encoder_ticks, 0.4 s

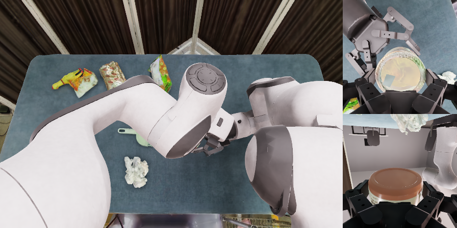R joints 2 39 -17 -121 70 66 -29, 415 -105 159, -26 96 10, -97 -26 1, 85. L joints -24 7 -17 -126 2 132 32, 414 -106 201, 0 0 -100, -87 48 0, 81. Camera 228 -46 826, 38 0 -93, -1 -100 0
2076,2495,1854,669,2845,2799,1715,85,1780,2124,1852,620,2076,3551,2408,81

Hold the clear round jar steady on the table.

2080,2491,1858,663,2851,2806,1715,81,1780,2124,1852,620,2076,3551,2408,41
